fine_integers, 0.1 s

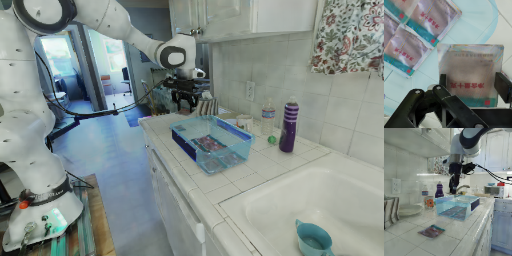R 592 94 160, 1 18 -98, -56 82 14, 65. Camera 156 -695 438, 47 79 -38, 84 -53 -7
59237,9364,16011,-8896,29337,2621,6467

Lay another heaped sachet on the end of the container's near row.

58812,6419,16201,-5201,30283,3124,5464
